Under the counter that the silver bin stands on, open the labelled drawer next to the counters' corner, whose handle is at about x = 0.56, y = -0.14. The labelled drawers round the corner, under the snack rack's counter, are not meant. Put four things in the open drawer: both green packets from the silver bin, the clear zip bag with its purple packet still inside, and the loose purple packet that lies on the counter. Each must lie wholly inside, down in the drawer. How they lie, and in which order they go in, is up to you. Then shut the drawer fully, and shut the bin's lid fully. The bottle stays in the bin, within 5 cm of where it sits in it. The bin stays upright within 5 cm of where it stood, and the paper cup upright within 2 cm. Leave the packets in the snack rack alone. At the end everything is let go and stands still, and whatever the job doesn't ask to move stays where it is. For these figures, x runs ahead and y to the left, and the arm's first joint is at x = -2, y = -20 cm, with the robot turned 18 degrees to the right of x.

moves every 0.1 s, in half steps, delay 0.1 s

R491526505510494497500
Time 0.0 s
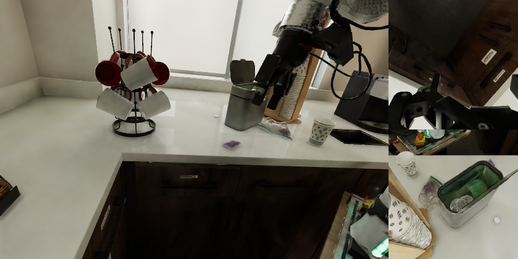C525 R545535356476596487430473434088e670458316

R479552511521486491500
R461598524538476484490
R446630532551466478490
R437656540559462475485
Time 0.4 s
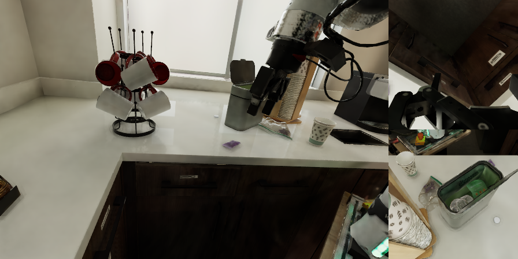C525 R542545358482598500435488425078e663457318

R430668543563460472494
R424670544563460472488
R425662540559460473493
R433618526538470482494
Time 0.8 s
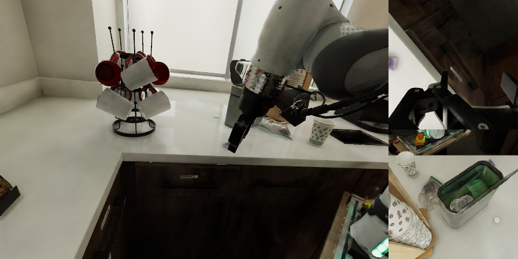C525 R536566364494596529452522415068e647454323

R430606521532474485493
R436574520523482492493
R433592526533478489494
R446574520527484490500
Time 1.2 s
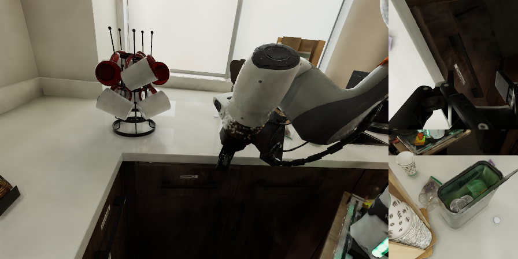C525 R528584367496588548470545416058e626456338

R437600524536480486493
R427624527546474481493
R420646534553468478489
R417668539555468478495
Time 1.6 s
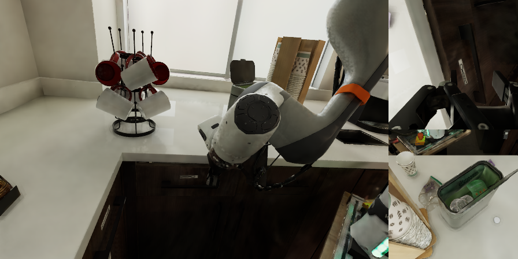C525 R521598372495575566487565425050e607466351

R426656549546476481493
R436636558536482486500
R446604571525490492500
R453578580520494497500
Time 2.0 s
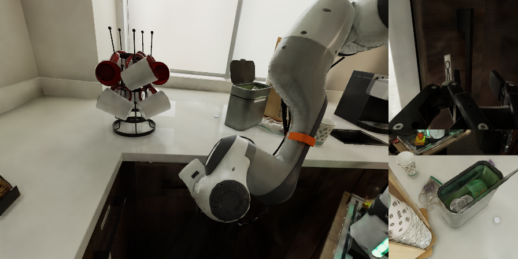C525 R514621378492562578504578438043e587484358

R463554578514496500500
R470540571510498502500
R477522546507498503500
R481510525
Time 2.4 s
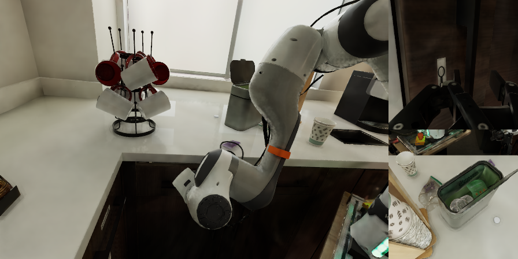C525 R512629388492558581505581442043e582492361

R483500511503498504460
R485496506503498504460
R487494506503498504460
R487496506503498504471
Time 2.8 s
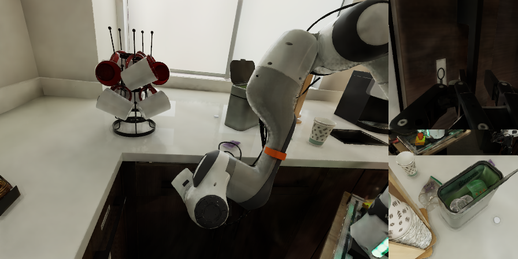C525 R511629389492558581505582442020e581494362

R490498503500498502481
R492502499500498502487
R492502499500498502487
R492502499500498502487
R492502499
R492502499
R492502499
R492502499
R492502499
R492502499
R492502499
R492502499
R492502499
R492502499
R492502499
R492502499
R492502499
R492502499
R496502470
R498502444
R503502398
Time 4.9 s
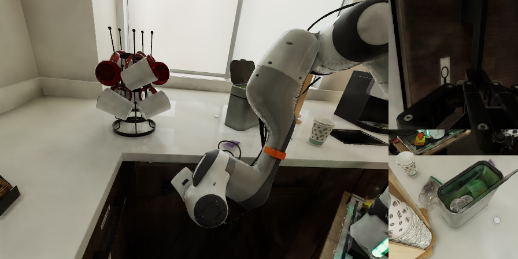C525 R511629389492557582505582443013e581494361

R507502355
R511502314
R513502288
R514502280
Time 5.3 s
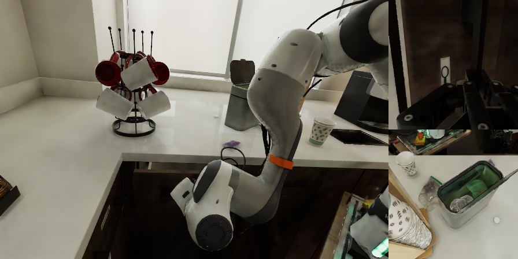C525 R512629373492556583505583444013e578494353

R514502282
R512502294
R511502304
R509504319
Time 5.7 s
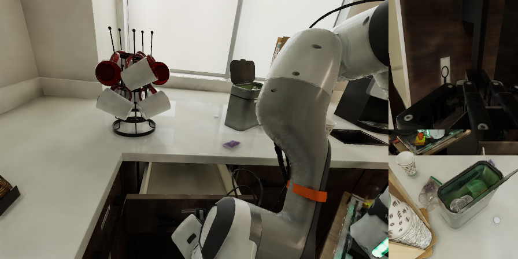C525 R515629343490556582505583444013e575497340

R509504327
R506504351
R503504370
R501504397
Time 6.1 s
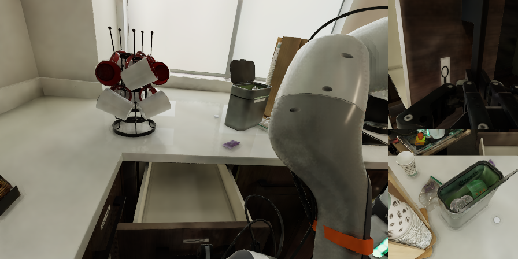C525 R518629320489556582505583444013e573500329

R498504417
R496504448
R494504471
R492504485498504498527
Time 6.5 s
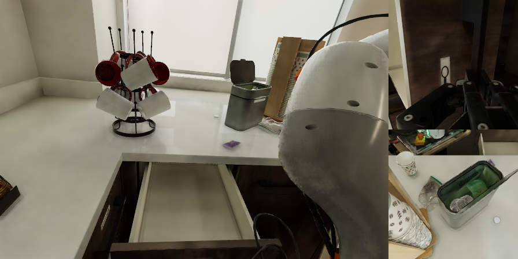C525 R519628311489556582505583444013e573503324

R491504491498504498527
R491504491498504498527
R495504493498504498517
R501502494499502496507
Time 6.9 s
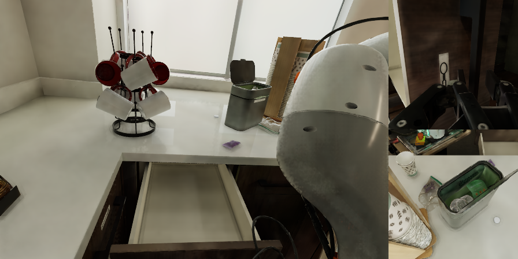C525 R517629310490557582503582443041e572504323

R506500497
R508496499
R508494501
R507494503
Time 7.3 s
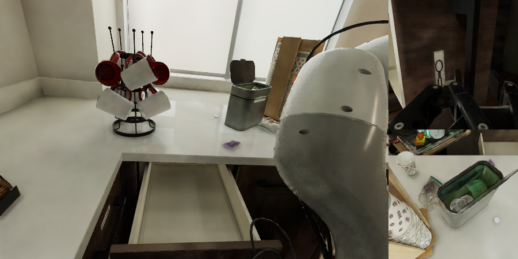C525 R517630310491558581504582443040e572505323

R505492503
R503494504
R502494502
R500494502
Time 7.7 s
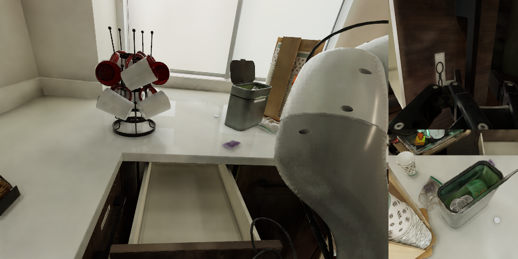C525 R518630310492557582505582443040e572505323

R500496502
R500496502
R500496502
R500496502
R500496502
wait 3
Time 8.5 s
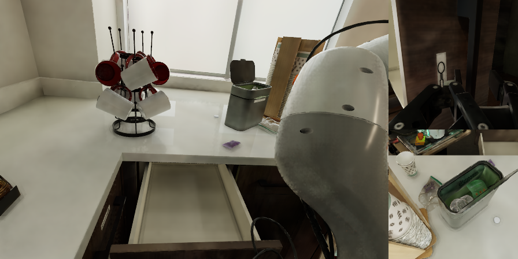C525 R517629310492557582505582443040e572505323

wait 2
R504482483
R505464465500496500500
R499426468500482502500
R492394477500470502500
R486360512500454502500
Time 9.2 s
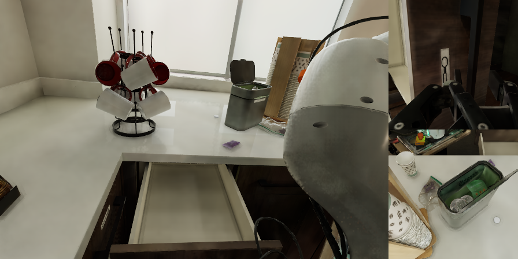C525 R517622305488557581508582443040e575498323

R478336544498442502500
R482332580492442503500
R491332604491446505500
R512348632487464506500
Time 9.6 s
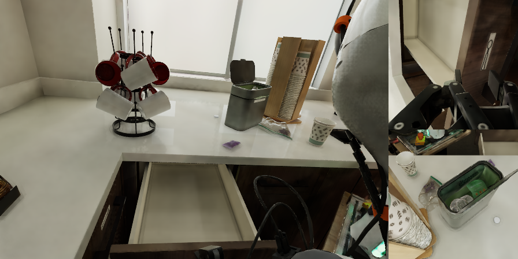C525 R514599311470559575521581445040e590479328

R527362644483478509500
R545386655477500509507
R560402659473518508507
R566414658471530508509
